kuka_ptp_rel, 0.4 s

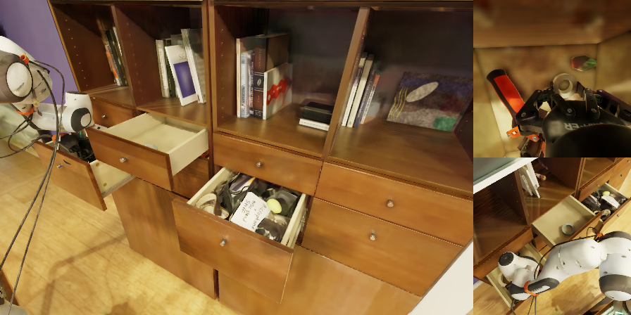R joints 25 35 15 -104 -1 136 38, 482 421 -294, -13 8 -99, -2 100 9, 59. Camera 101 -595 320, 72 44 -53, 53 -85 2

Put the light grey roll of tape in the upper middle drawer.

PTP_REL {A1 -2.07, A2 -7.20, A3 0.84, A4 -2.22, A5 1.58, A6 -4.96, A7 -1.46}
GRIP(18.9)
